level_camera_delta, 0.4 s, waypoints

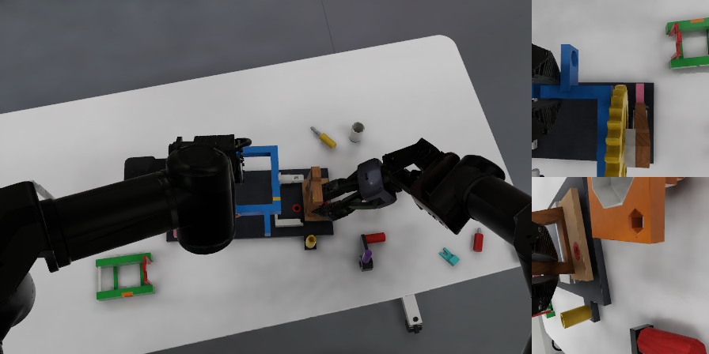R 100 1049 346, -79 60 -15, 5 -17 -98, 14. L -83 947 307, 0 100 0, -4 0 100, 14. Camera 1099, 0 93 37, 100 0 0

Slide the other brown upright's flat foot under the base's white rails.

R496506499500501499486 L500500500500500500486
